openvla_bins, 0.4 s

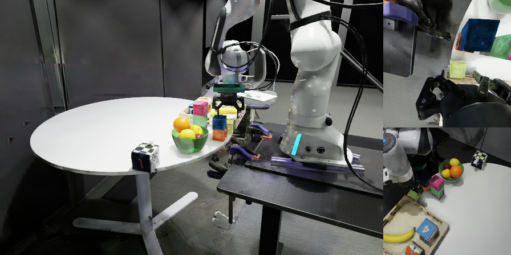R 172 -45 1288, 2 94 35, -97 -6 22, 88. Camera 511, 0 -93 -37

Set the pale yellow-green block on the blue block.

128 128 128 128 129 127 255
